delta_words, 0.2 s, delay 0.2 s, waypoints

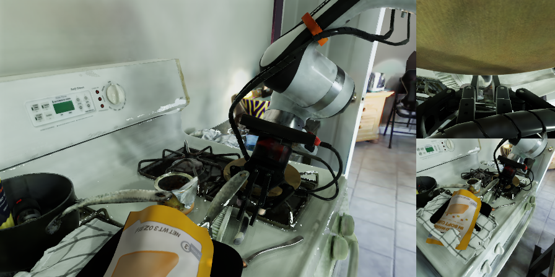R 75 341 458, -39 74 -55, 88 13 -45, 23. Camera 373, 0 36 93, 100 0 0

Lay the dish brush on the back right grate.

R left 5 down 9 near 7 tipaway 0 open 1
